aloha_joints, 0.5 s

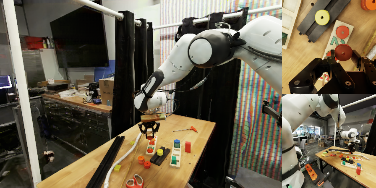R joints 2 43 -11 -97 9 138 23, 667 -86 95, -2 -1 -100, 59 81 -2, 36. Camera 108 480 561, 72 -65 -22, -68 -73 -5
[0.036, 0.746, -0.184, -1.685, 0.163, 2.405, 0.405, 0.44]

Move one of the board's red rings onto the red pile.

[0.127, 0.557, -0.141, -2.007, 0.135, 2.566, 0.369, 0.24]
